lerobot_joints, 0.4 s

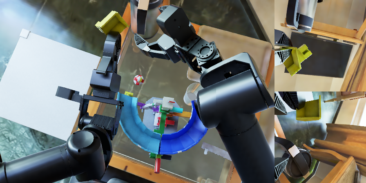R joints -23 -15 41 -107 0 50 32, 479 88 370, 42 71 -57, 90 -43 12, 82. L joints 5 24 -51 -102 132 -52 -43, 427 161 346, 98 13 12, -15 18 97, 3. Camera 172 16 1086, 18 6 -98, 31 -95 0
{"right_j1.pos": -23.0, "right_j2.pos": -15.5, "right_j3.pos": 40.9, "right_j4.pos": -107.4, "right_j5.pos": 0.3, "right_j6.pos": 49.6, "right_j7.pos": 32.0, "right_grip.pos": 87, "left_j1.pos": 4.7, "left_j2.pos": 23.5, "left_j3.pos": -51.4, "left_j4.pos": -102.0, "left_j5.pos": 132.0, "left_j6.pos": -52.0, "left_j7.pos": -42.7, "left_grip.pos": 4}

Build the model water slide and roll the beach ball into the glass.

{"right_j1.pos": -12.6, "right_j2.pos": -13.6, "right_j3.pos": 36.2, "right_j4.pos": -111.9, "right_j5.pos": 4.2, "right_j6.pos": 39.0, "right_j7.pos": 34.0, "right_grip.pos": 86, "left_j1.pos": 4.7, "left_j2.pos": 23.5, "left_j3.pos": -51.4, "left_j4.pos": -102.0, "left_j5.pos": 132.0, "left_j6.pos": -52.0, "left_j7.pos": -42.7, "left_grip.pos": 0}
